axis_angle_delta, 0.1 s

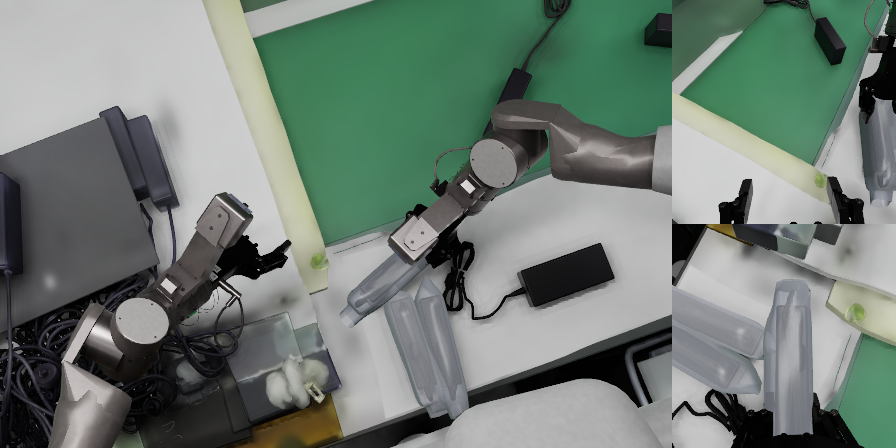R 326 -59 46, -20 45 -87, 93 38 -1, 32. L 403 144 168, 39 -68 -62, -87 -50 0, 69. Camera 141 131 1255, 21 -7 -97, -33 -94 0

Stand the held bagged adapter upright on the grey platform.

right position: 0.4 0.1 5.1; rotation: 0.72 -0.69 0.05 0.8; gripper: 0.0
left position: 0.0 0.0 0.0; rotation: 0.29 0.26 0.92 0.1; gripper: 7.0
